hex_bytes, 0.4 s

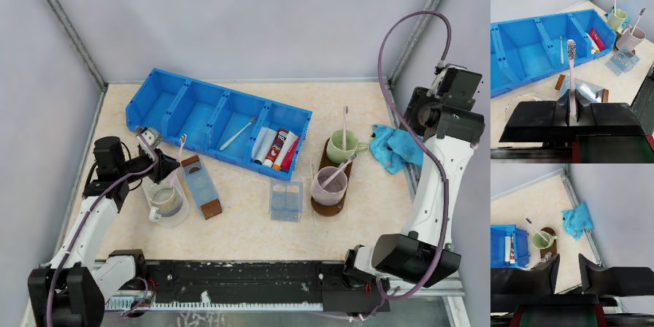R 408 649 468, 28 69 67, 92 0 -38, 42. L -222 788 448, 71 35 61, 68 -13 -72, 9. Camera 964, -2 87 49, 100 3 0

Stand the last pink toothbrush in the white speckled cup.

8008008008008008008127E182274D79B88D810FFF
